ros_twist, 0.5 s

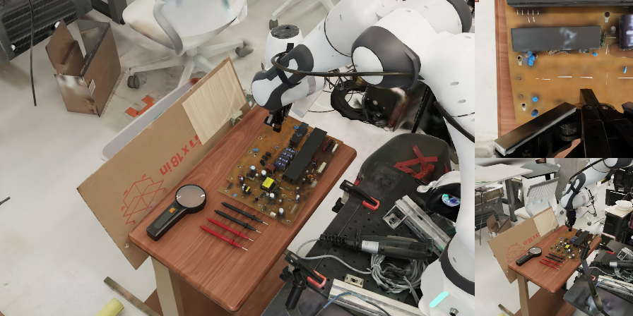R 615 -125 40, -1 -1 -100, -23 97 -1, 0. Camera -7 684 1165, 43 -45 -78, -72 -70 0

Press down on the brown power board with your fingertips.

twist: {linear: {x: -0.001, y: -0.001, z: -0.019}, angular: {x: 0.00, y: 0.00, z: 0.00}}
gripper: {position: 0.000}
